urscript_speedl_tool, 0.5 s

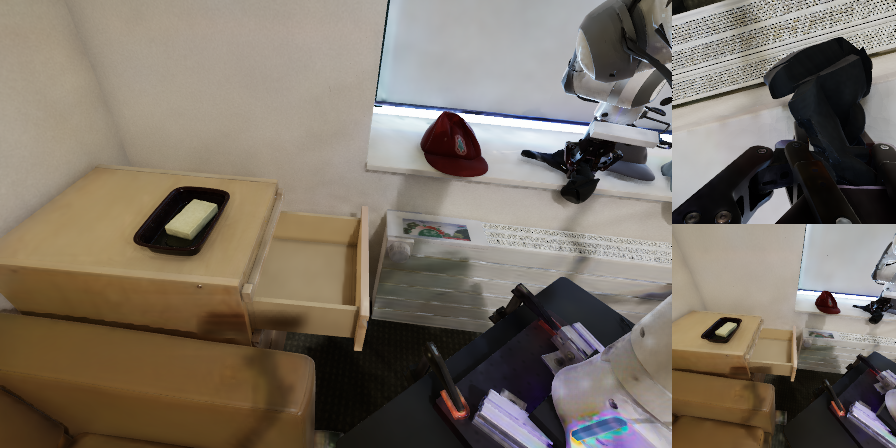R 724 460 801, 0 100 -1, -92 1 39, 36. Camera 525, 4 65 76, 100 -6 0

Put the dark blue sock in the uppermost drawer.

speedl(in_tool([0.002, 0.001, 0.000, 0.01, 0.01, 0.01]), a=5)
rq_move(254)
